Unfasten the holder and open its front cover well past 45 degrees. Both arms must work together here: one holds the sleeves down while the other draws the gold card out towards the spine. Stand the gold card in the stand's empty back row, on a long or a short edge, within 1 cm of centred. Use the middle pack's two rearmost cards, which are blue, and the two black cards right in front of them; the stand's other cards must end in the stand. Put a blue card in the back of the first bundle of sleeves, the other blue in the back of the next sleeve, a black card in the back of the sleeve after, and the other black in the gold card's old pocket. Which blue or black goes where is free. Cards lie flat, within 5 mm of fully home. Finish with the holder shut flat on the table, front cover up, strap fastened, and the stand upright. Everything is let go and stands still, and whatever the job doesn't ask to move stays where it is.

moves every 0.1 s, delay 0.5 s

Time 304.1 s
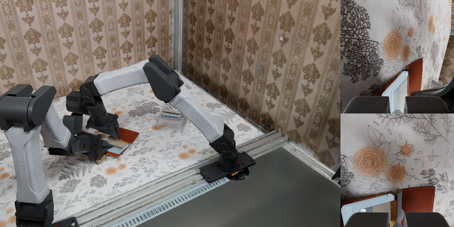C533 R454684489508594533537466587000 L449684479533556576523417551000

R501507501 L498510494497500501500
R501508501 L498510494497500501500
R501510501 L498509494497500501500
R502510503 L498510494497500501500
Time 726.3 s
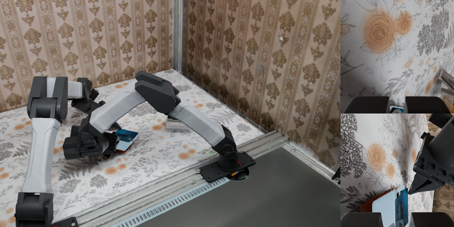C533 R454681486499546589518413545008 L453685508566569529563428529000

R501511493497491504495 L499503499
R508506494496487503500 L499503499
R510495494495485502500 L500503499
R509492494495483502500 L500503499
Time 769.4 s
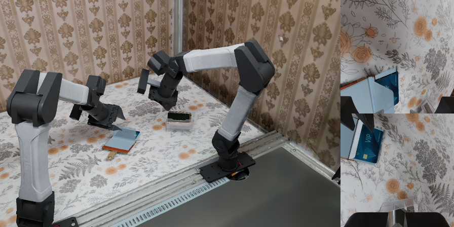C533 R500662506467587536509465593000 L457673497521579558526439575041

hold
hold
R511503502501499498500 L502501506498500501500
R523505506503499496500 L504502512496500502500
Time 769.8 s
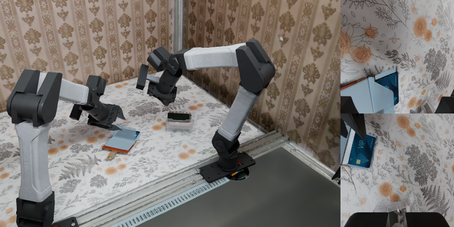C533 R498658508464584541511460591000 L457673497521579558526439575041

R533510509504498494500 L506504517495500502500
R538520507504497491500 L506506518495499502500
R527525502501497491500 L505509516495499502500
R516525498499497493500 L504511515495499502500
R508523497498498495500 L500504508501499500479
R508524496498499496500 L496497502507499498479
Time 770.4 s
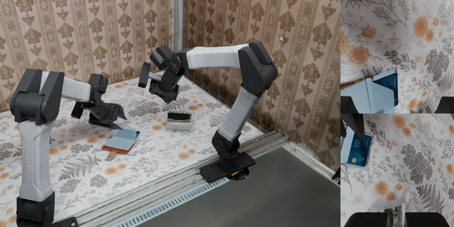C533 R501656510464582544511457590000 L458674499520581554527442577041

R508522495497500496500 L493492497510500496493
R509519494496500496500 L489493487508500496506
R508516495497500496500 L491487490509507495478
R508515495497500496500 L490484494509514493480
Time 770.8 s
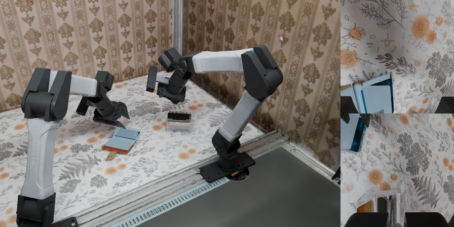C533 R507659513467582547508453588000 L460677504518585549528447580034

R508516494497500497500 L491486496509520492495
R508516494497500497500 L493491493508524492500
R506512495497500497500 L497496490507527492500
R503505498 L499501490507529492500
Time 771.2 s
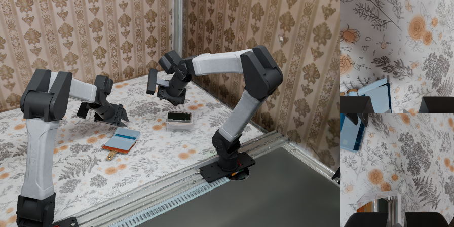C533 R507661513466582547507452588000 L460678505520580557527440575012

R501503499 L500503493507529492500
R501503499 L500500497509529492500
R500503499 L500495499510529491500
R500502499 L499494498511529491500
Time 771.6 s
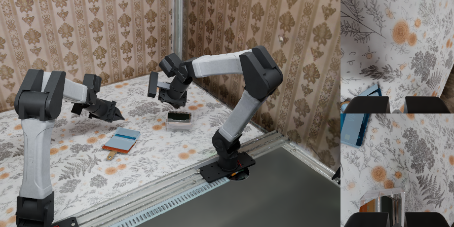C533 R509664512468583546506453588000 L456674508531573561531432566000

R500502499 L497495498511529491500
R500502499 L496496497511528490500
R500502499 L496496498512528490500
R500502499 L495496498512528490500
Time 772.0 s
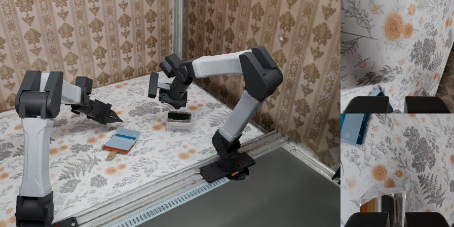C533 R509664512469583546506454589000 L455676507553567553541426552000

L497495498511520492500
L497494499511513494500
L498494497508507496500
L497495498505504497500
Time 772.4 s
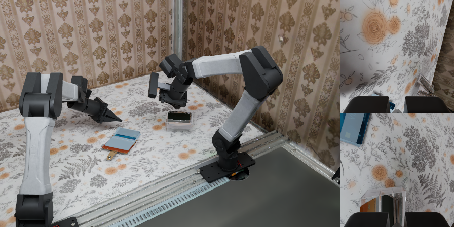C533 R509664512469583545506454589000 L454676508570559540546420537000

L496497498503502498500
L496498499503502498500
L496499499
L497499500
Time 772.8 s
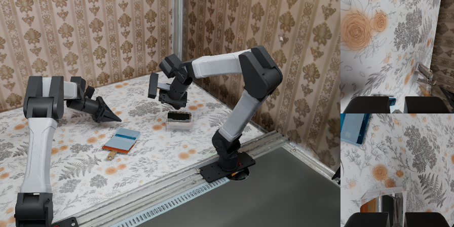C533 R509665512469584545505454589000 L454676508580552530547415523000

hold
hold
hold
hold
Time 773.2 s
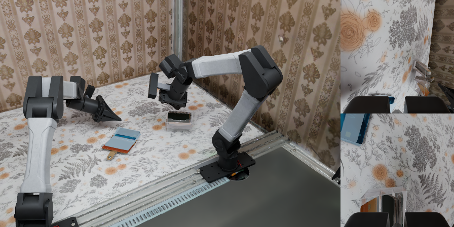C533 R509665512469584545505454589000 L454675508581550530546413520000

R501502500
R502504500501500500500
R502505501502500500500
R501503503504500501500
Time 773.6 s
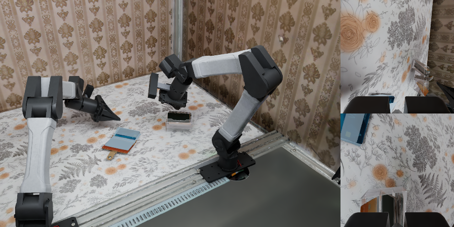C533 R509665512469584545505454589000 L453675508582549530545413518000

R500500504504500502500
R501499504505500501500
R500497504505500501500
R500495505505501502500
R499494505504501502500
R499493505504501502500
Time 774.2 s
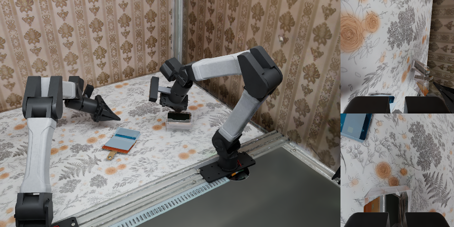C533 R510668511470585544505455589000 L453675508582549530545413518000

R499494505504501502500
R499495505504501502500
R499494505504501502500
R499493505504501501500
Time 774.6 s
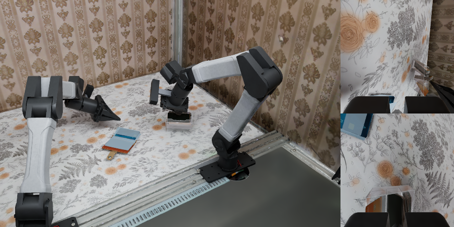C533 R511670511470585544504455589000 L453675508582549530545413518000

R499493505504501501500
R499493505504501501500
R499493505504501502500
R500493504503501501500
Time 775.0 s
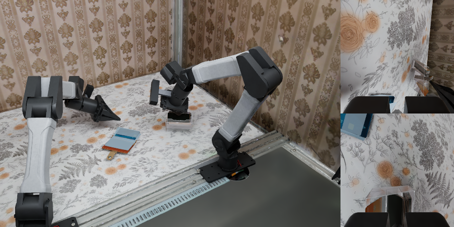C533 R511670511470584545504455589000 L453675508582549530545413518000

R500494503503500501500
R500496502
R500497501
hold
hold
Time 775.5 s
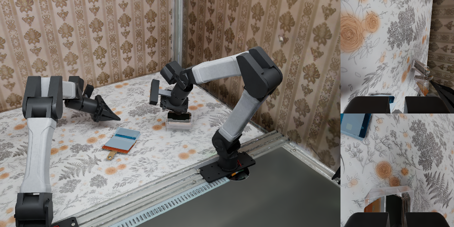C533 R511670511470584545505454589000 L453675508582549530545413518000

hold
hold
R500501499
R499502499
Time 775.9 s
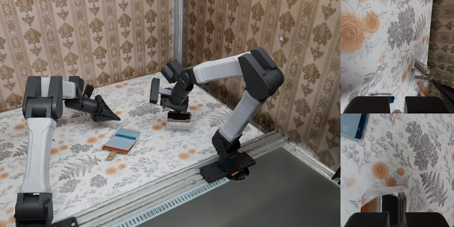C533 R511669512469582548506451587000 L453675508582549530545413518000

R499502499
R499503500
R499502500
R499503500
R499502500
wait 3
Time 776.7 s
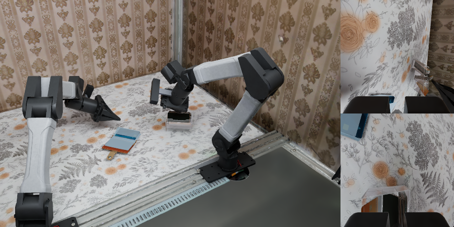C533 R511669512469582548505451587000 L453675508582549530545413518000

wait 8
R500502499
hold
R500502499
R500503499
R500503499
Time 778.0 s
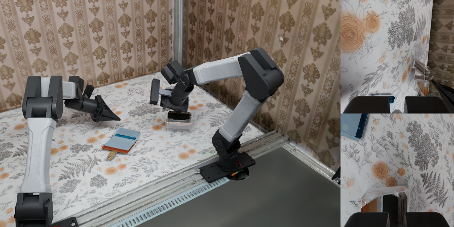C533 R511669512469582548505451587000 L453675508582549530545413518000

R500502499
R500502499
R500502499
R500502499
R500502499
R500502499
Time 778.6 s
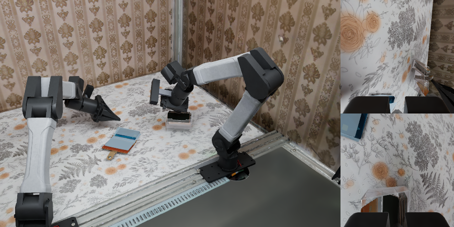C533 R511669512469582548505451587000 L453675508582549530545413518000

R501502499
R501502499
R501502499
R501502499
R501502499
R501502499
R501502499
R501502499
R501502498
R501502497
R501502497
R501502497
R502503496
R502503495
R502503494
R502503494
R502503493
R502503493
R502503493
R502503494
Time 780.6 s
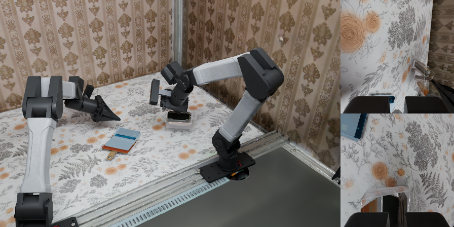C533 R511670512469581549505450586000 L453675508582549530545413518000

R502503494
R502503494
R502503494
R502502495
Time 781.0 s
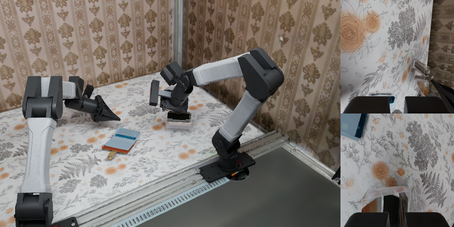C533 R511670512470581550505449586000 L453675508582549530545413518000

R500500497
R493490505502500503500
R492488507503500503500
R493488507503500503500
R493488507503500503500
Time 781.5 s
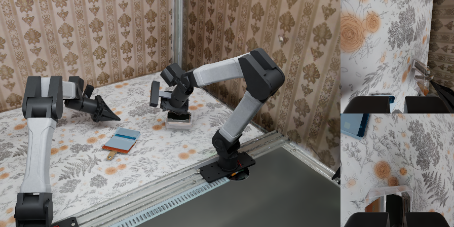C533 R512672510471583548505451587000 L453675508582549530545413518000

R494490506503499502500
R496493504
R498496502
R499498501
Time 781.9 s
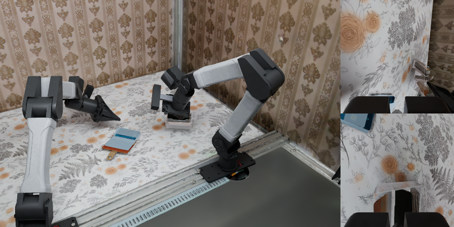C533 R513673509472584546505453588000 L453675508582549530545413518000

R499498501
hold
hold
hold
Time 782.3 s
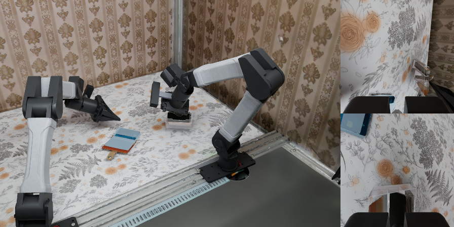C533 R511671510471583548506452587000 L453675508582549530545413518000

hold
R500498500
R500496500
R500494500
R500494500
R502495498
R503496498
R503497499
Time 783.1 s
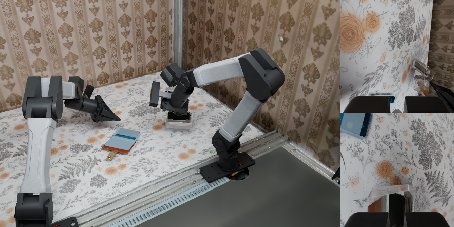C533 R511671510470583548506451587000 L453675508582549530545413518000

R502498501
R503499503
R504501503
R504502503
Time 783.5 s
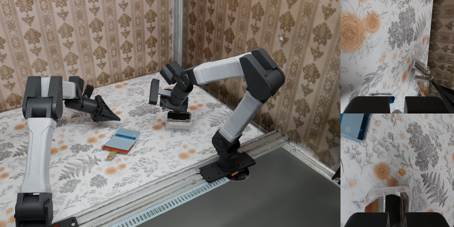C533 R510669511469582549506451587000 L453675508582549530545413518000

R505503504
R506504504
R506506503498502499500
R506509501498502498500
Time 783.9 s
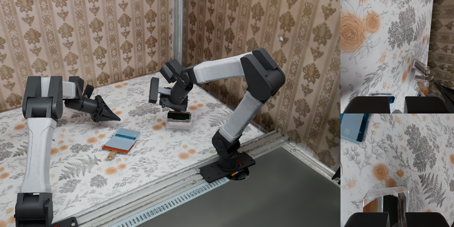C533 R510667511468581549505450586000 L453675508582549530545413518000

R505509501498502498500
R506510501498502498500
R507510500497502498500
R507510499497502498500
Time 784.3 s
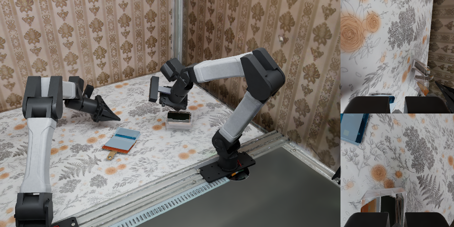C533 R509666512468581549505450586000 L453675508582549530545413518000

R508510499497502497500
R508510499497502497500
R507510499497502497500
R505508498498501498500
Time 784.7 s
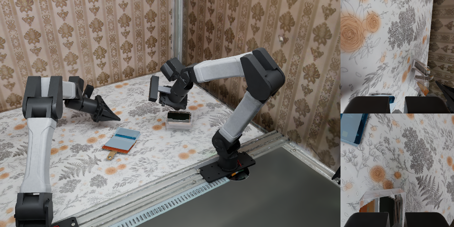C533 R509666513467580550505449586000 L453675508582549530545413518000

R504506498
R504505497
R503505497
R502504498
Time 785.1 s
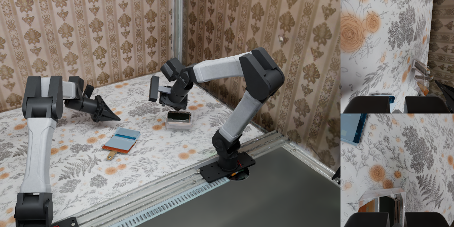C533 R510667513468581549506450586000 L453675508582549530545413518000

R501502499
hold
hold
hold
